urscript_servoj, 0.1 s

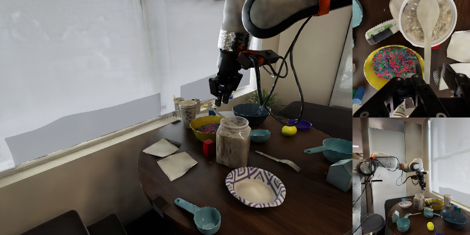R joints 8 5 2 -96 -3 112 18, 632 96 209, 21 1 -98, 12 99 3, 35. Camera 299 608 420, 68 -62 -39, -69 -71 -9
servoj([0.1417, 0.0822, 0.0282, -1.6701, -0.0499, 1.9525, 0.3185])
rq_move(153)

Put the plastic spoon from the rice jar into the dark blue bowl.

servoj([0.1510, 0.1211, 0.0317, -1.6151, -0.0888, 1.9244, 0.3637])
rq_move(152)
